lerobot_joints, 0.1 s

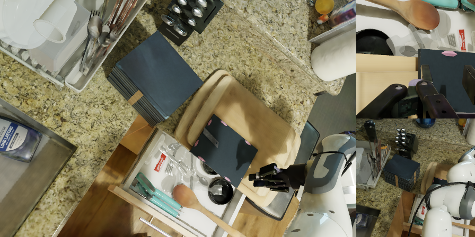R joints -19 43 -39 -84 38 82 -40, 441 -368 104, -10 57 -82, 47 75 46, 37. Camera 425 240 1000, 19 -35 -92, 3 -93 36
{"j1.pos": -19.4, "j2.pos": 42.8, "j3.pos": -38.8, "j4.pos": -83.6, "j5.pos": 38.0, "j6.pos": 82.3, "j7.pos": -40.1, "grip.pos": 41}

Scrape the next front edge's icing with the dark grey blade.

{"j1.pos": -19.7, "j2.pos": 42.9, "j3.pos": -38.7, "j4.pos": -83.1, "j5.pos": 38.0, "j6.pos": 81.5, "j7.pos": -40.2, "grip.pos": 41}
